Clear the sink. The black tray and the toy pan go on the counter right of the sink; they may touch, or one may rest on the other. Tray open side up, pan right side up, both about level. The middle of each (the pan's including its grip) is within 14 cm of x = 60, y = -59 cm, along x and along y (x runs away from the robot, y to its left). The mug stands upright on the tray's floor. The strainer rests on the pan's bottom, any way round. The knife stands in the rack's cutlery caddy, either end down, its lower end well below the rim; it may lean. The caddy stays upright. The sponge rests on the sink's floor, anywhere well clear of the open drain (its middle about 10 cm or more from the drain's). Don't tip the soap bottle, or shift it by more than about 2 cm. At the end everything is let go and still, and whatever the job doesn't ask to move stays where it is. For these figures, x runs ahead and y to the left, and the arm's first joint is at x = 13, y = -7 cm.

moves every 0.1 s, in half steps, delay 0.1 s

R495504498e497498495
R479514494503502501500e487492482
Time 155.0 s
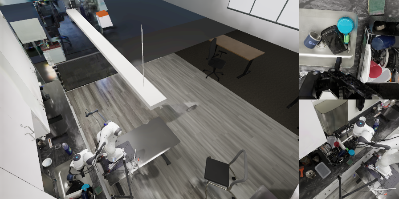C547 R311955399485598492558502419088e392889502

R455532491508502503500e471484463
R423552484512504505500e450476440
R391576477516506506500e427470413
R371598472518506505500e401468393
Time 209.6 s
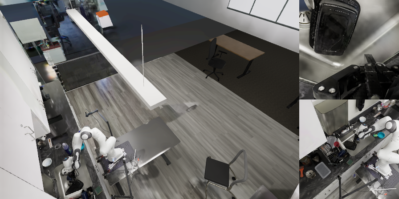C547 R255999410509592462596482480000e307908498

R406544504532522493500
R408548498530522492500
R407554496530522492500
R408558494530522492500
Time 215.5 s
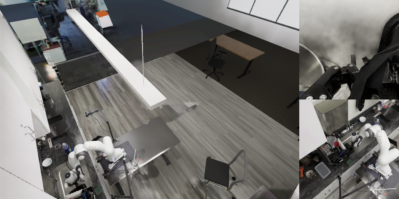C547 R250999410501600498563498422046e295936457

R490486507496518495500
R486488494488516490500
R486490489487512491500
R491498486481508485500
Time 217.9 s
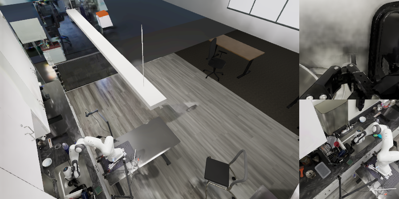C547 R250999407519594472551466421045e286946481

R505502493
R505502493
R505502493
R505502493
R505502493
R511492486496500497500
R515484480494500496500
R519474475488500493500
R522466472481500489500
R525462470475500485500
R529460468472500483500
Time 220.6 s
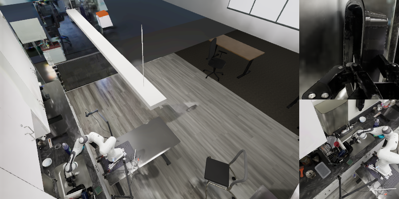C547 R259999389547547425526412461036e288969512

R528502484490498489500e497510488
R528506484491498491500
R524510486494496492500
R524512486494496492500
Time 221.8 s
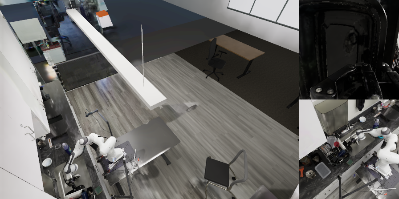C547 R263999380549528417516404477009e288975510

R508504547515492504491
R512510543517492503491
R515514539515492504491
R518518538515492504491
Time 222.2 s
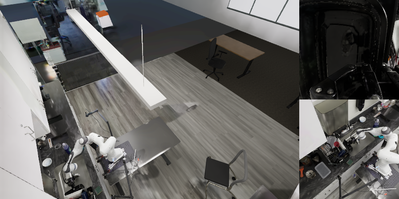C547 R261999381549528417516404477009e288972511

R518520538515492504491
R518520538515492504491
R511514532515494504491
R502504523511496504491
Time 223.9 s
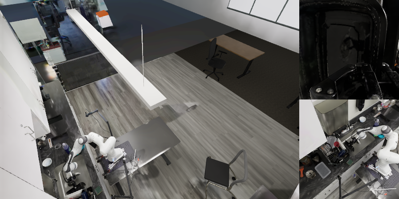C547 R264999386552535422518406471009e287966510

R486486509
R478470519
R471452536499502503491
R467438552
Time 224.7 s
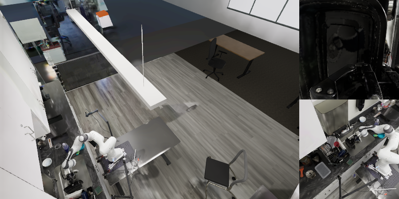C547 R255999393548535420518406470009e289960515

R509466564554494534491
R510470566558494536491
R510472571558494536491
R506474573560496537491
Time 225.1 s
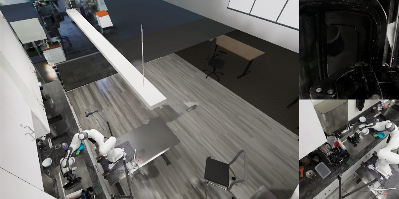C547 R254999399544555429529416453009e292942513

R504476576560496537491
R501478580561496539491
R497478581561496539491
R496476582560498540491
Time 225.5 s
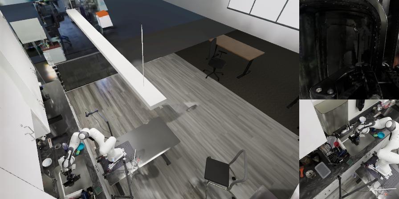C547 R254999405536575444539434436009e298924507

R492472580557498539491
R491470578554498538491
R492472571548498534491
R494476561539498530491
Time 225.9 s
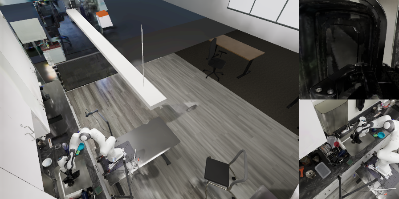C547 R253999412525590464548457423009e306910496

R496482546527498523491
R498490537518498518491
R497496530511498513491
R496500524510498511491
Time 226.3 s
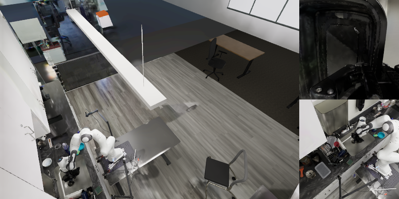C547 R252999416518595475550469419009e311903490

R497500521507498510491
R495500518507498510491
R498498514506498508491
R500496509504500505491
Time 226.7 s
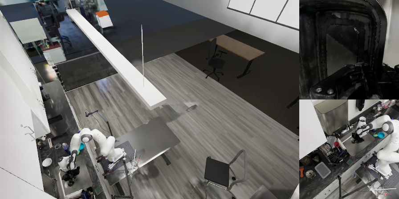C547 R252999418516596477551472419009e312903490

R500496504
R501496502
hold
hold
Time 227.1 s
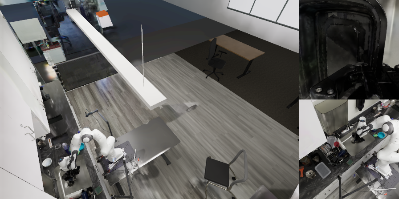C547 R252999419514597479552474419009e314901489

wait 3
R499502498
R499502498
R499502498
R498502496
R503502519504500503491
R506500539507502505491
R511498568511502508491
R515494590517502512491
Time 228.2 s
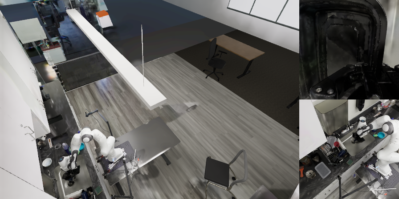C547 R252999421514597479551475418009e315901489

R519488607520502515491
R521484612523502515491
R524482613524502517491
R524482613524502517491
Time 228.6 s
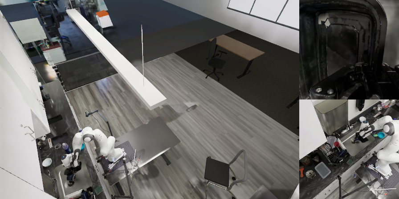C547 R254999434509599486551484416009e320897489

R525482610523502515491
R525482610523502515491
R523482611523504515491
R522484609523504515491
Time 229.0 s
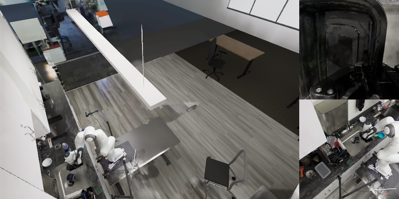C547 R256999450502600496550496414009e328892488

R522484609523502515491
R523484607523502515491
R522484605523502515491
R522482605520502515491
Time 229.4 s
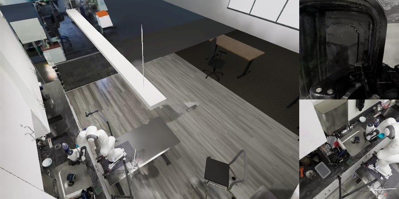C547 R259999465496600507549508413009e334889487

R518482605520502515491
R513484605520502513491
R509484605518502514491
R503486603517502512491
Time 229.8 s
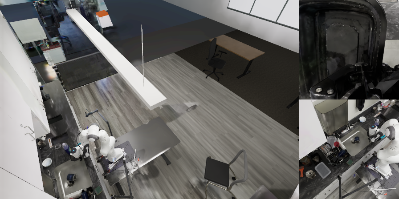C547 R261999480490598517547520414009e339887488

R498488601514502511491
R494488601513502509491
R486490598512502510491
R479490599511502508491
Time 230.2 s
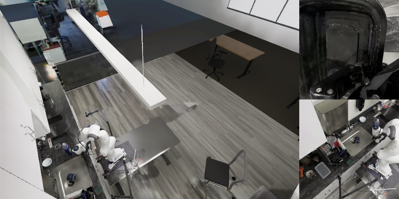C547 R260999495486596524544528415009e340887491

R470490597508500507491
R460492595507500505491
R452498593504500505491
R448504590
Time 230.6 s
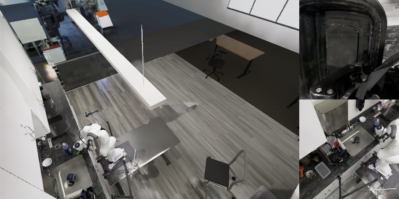C547 R258999510483594529542534416009e341887494

R443510588
R439512590500494500491
R437514589499492498491
R435514590499492498491
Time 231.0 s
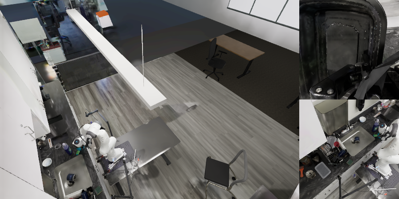C547 R252999523482593531539535415009e337889499

R435516590499492498491
R434516588499494498491
R433516586498494496491
R432516584496494497491
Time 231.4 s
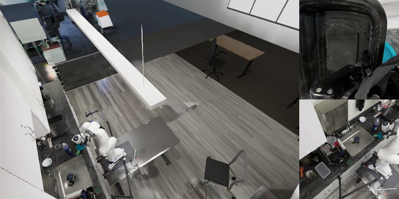C547 R244999536481593532540537416009e333892505

R427520582498492496491
R423522580498492496491
R417530572498488496491
R411534564497486495491
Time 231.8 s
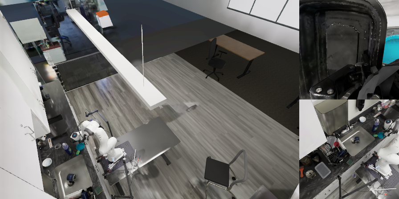C547 R235999547480593531541537416009e328896511

R406540553497484495491
R400544542499484494491
R399550534499482494491
R396554529497482495491
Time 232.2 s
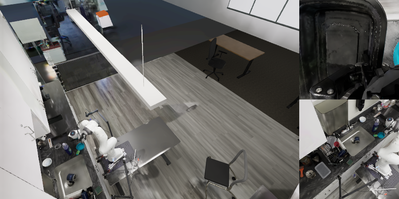C547 R223999554478593530546537419009e321903517

R413572522497484495491
R432580520497488495491
R453576514497492495491
R468570511500494496491
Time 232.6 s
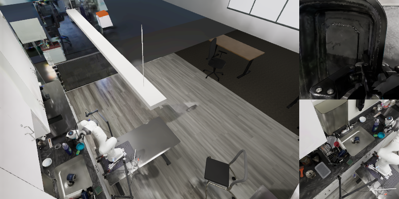C547 R212999556477593527551536422009e314912522

R476560510502494495491
R480552510503494496491
R482544509504494498491
R485538510504494498491
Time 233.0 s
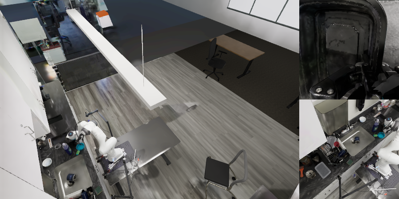C547 R210999557478594526552534422009e310918524

R486534509
R488532508
R488532508
R490532507
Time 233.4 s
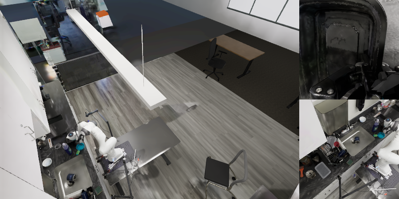C547 R210999557478594527553534422009e308921525

R489526505
R489520505
R489516505
R489512505
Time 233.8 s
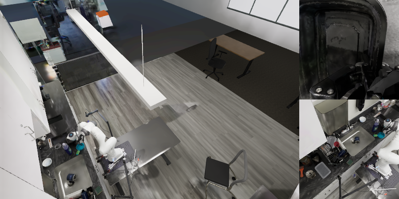C547 R210999557478594527554534423009e307923525

R491510504
R495508503
R496504502
R498502501500500500521
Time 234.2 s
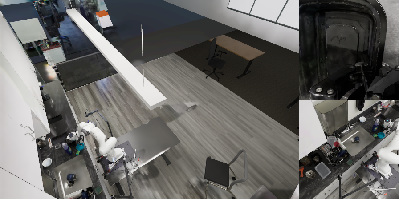C547 R208999558478594527554535423009e306924525

R500498500500500500521
R502498499500500500521
R502498499500500500512
hold
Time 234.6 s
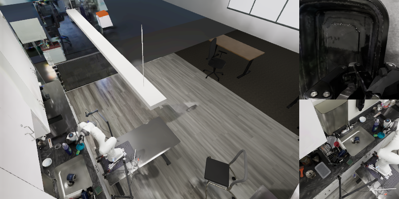C547 R208999558478594527554535423029e306924525

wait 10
R508478494
R514458489
R523430482
R531406476
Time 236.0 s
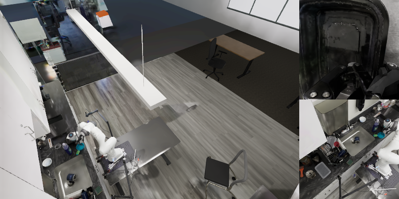C547 R208999558477593527554536424030e307923525

R541394469
R552390466500500496500
R566412452505490491506
R574436437512480488506
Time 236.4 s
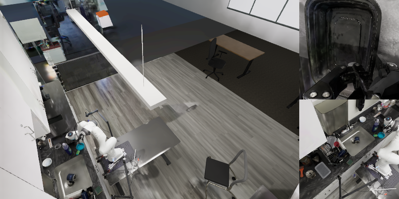C547 R209999554475592528554538424031e312914521

R579460424516468483500
R579474419523462482500
R576478418525460483500
R573478422528462484500
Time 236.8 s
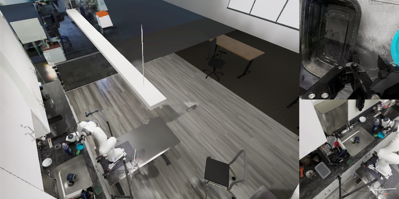C547 R217999543475592531566540437036e317905515

R570476426529462486500
R568476429530462488500
R564476431530462488500
R560478431530462488500
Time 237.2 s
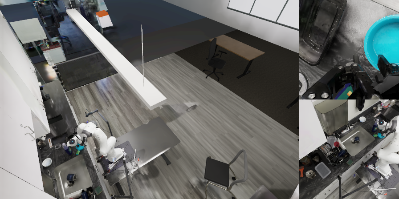C547 R226999529473589536581542458036e320900507

R554480429532460489500
R549482427532458489500
R544486425535456490500
R536490424535456490500
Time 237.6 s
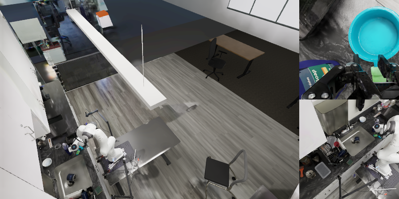C547 R233999517469586541590540482036e323896500

R530496425535456490500
R523498424533456490500
R515504426533454490500
R511506428533454490500
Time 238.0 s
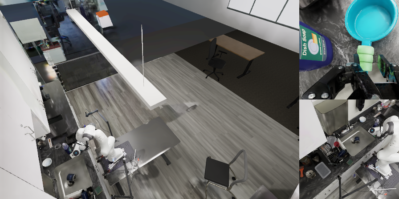C547 R238999504464581545593536510036e323895494

R507512428535452490500
R504518427534452488500
R502524426536450487500
R501528424535450485500
